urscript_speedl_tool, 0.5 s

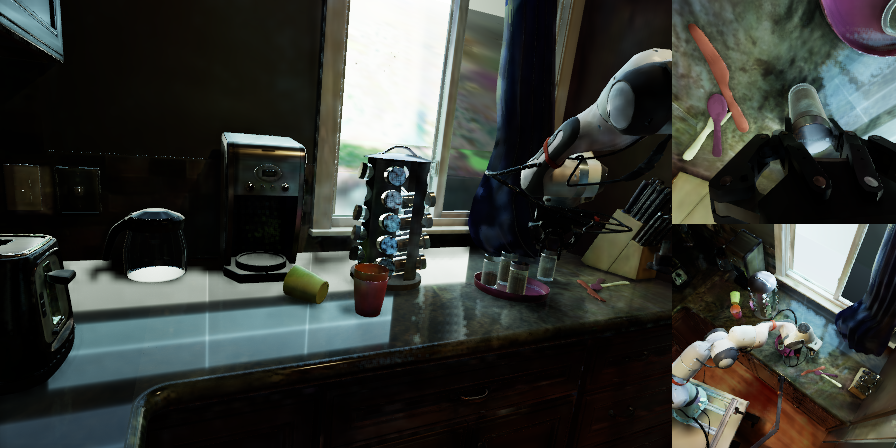R 655 264 1092, 12 96 24, -89 0 45, 43. Camera 349, 1 19 98, 100 -7 0

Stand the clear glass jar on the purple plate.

speedl(in_tool([-0.013, 0.002, -0.045, 0.00, 0.00, 0.00]), a=5)
rq_move(246)
